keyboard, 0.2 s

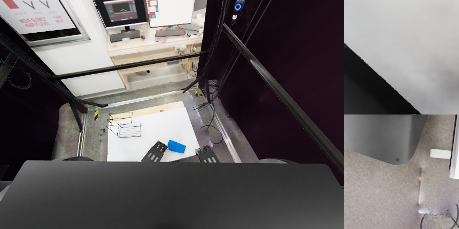R 206 948 124, -78 60 17, 52 46 72, 85, tips -31 88 165, 1 178 201, -4 203 177, -2 223 148. L -107 1013 164, 82 57 -4, 24 -40 -88, 108, tips -30 -94 162, 33 -207 205, 29 -233 180, 26 -251 149. Base. Camera 1047, -1 86 51, 100 1 0

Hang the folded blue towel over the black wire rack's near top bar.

R> d5 r2 w2 x1 L> a1 w4 x1
